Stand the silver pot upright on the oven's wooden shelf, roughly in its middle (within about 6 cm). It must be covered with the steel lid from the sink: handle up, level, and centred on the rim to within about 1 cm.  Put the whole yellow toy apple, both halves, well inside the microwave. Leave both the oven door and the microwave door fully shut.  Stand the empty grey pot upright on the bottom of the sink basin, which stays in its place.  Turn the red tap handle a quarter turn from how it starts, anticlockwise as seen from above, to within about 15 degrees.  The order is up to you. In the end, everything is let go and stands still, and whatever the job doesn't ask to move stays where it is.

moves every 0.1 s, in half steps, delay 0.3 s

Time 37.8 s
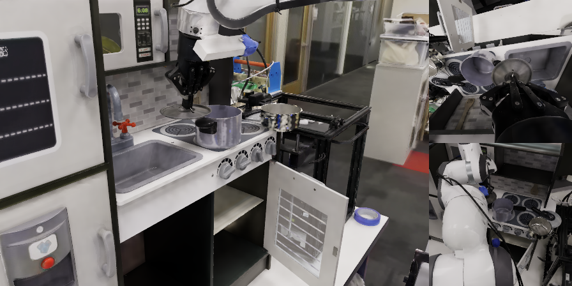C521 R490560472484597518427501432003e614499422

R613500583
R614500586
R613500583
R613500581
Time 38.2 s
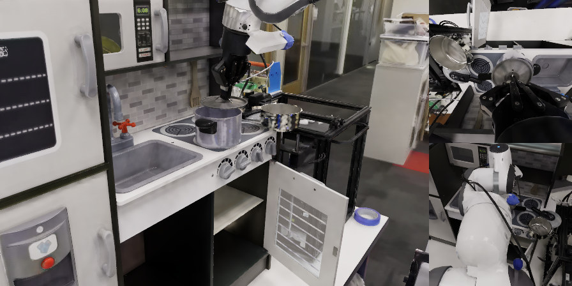C521 R513560492482597516435501424003e630491424

R611500581
R593500570
R578500558
R547500533
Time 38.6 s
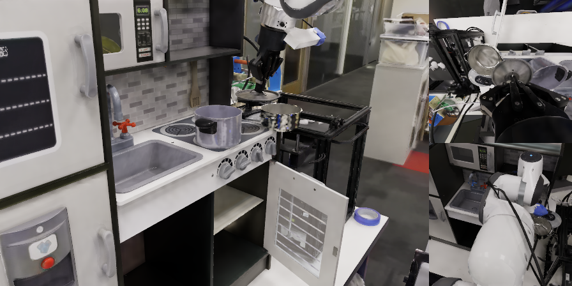C521 R537560511482597516435501424003e640487423

R532500521
R511500505
hold
hold
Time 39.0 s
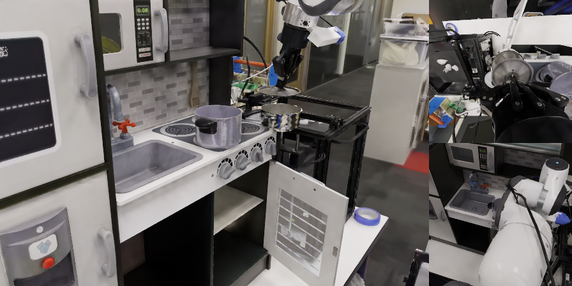C521 R551560522482597516435501424003e645486424

hold
hold
hold
hold
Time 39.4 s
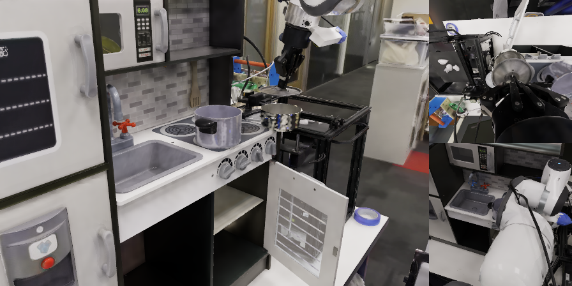C521 R552560522482597516435500424003e645486424

hold
hold
R502510501
R502520501
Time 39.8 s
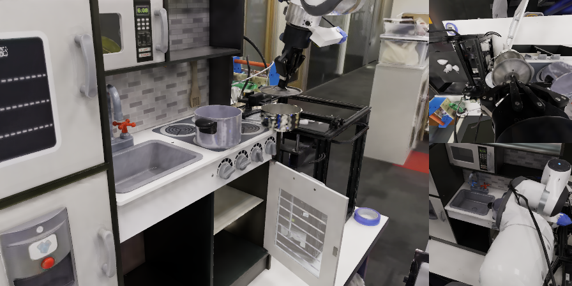C521 R552560522482597516435500424003e645486423

R502540499
R502552499
R500548500
R498534501
R498516501
